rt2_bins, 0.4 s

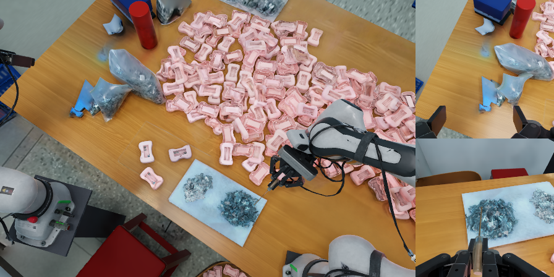R 247 -276 123, -62 35 -70, 48 88 2, 13. L 347 526 394, 47 1 -88, 0 -100 -2, 90. Camera 25 -111 1095, 31 9 -95, 26 -96 0

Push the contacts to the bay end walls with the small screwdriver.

0 108 101 112 135 139 114 254 128 128 128 128 128 128 0
